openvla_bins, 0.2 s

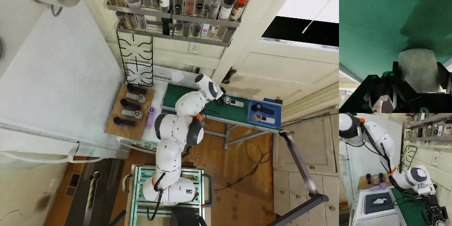R 431 -93 1133, 72 37 59, 24 -93 29, 56. Camera 1152, -1 -31 -95

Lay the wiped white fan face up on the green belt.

127 129 126 128 127 129 46
